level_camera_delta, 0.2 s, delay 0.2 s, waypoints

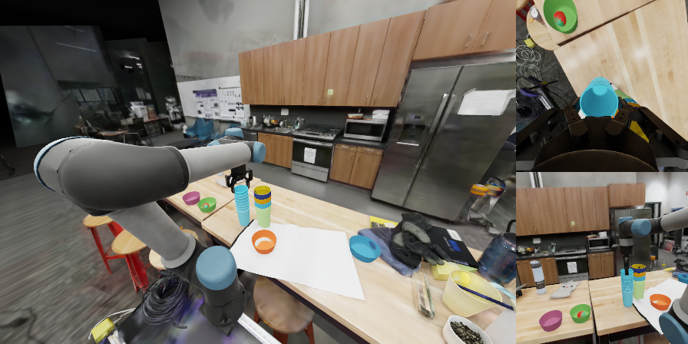R -113 443 719, 0 100 0, 86 0 51, 71. Camera 678, -2 44 90, 100 5 0

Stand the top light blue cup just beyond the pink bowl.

R500415501500500500460
